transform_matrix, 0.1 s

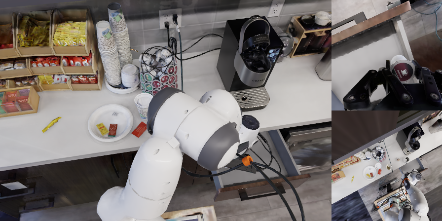R 284 -399 8, 0 2 -100, 34 94 2, 45. Camera -147 -64 1078, 58 -6 -81, -12 -99 -1
matrix: -0.941 0.339 -0.004 0.284 0.339 0.940 0.020 -0.399 0.011 0.017 -1.000 0.008; gripper: 0.045

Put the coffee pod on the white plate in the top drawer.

matrix: -0.942 0.337 0.004 0.283 0.337 0.942 0.002 -0.443 -0.003 0.003 -1.000 -0.019; gripper: 0.005
